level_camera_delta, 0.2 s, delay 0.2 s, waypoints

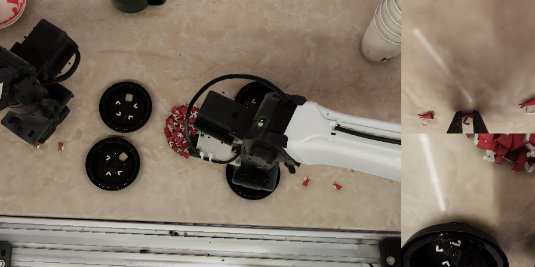R 99 844 158, 0 100 0, 20 0 98, 5. L -241 847 230, 0 100 0, 56 0 83, 13. Camera 860, 1 97 24, 100 -1 0

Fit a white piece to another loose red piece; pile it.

R500435505500500499497 L505435500503508496497
